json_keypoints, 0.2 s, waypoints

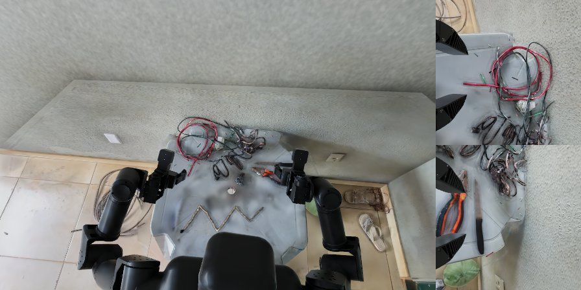R 487 -223 161, 64 0 -77, -3 -100 -3, 60. L 442 240 146, 60 -16 -78, -25 -97 0, 60. Camera 52 50 1183, 45 2 -89, 8 -100 2
{"right": {"points": [410.5, -223.7, 253.1, 488.1, -183.1, 161.8, 485.5, -263.3, 159.3]}, "left": {"points": [369.6, 258.6, 239.9, 432.0, 200.7, 146.3, 452.1, 278.5, 146.1]}}

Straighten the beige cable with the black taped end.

{"right": {"points": [398.1, -212.2, 247.7, 465.1, -181.9, 146.4, 457.7, -252.9, 145.4]}, "left": {"points": [349.8, 255.7, 237.6, 399.8, 203.9, 135.2, 420.5, 272.0, 135.6]}}
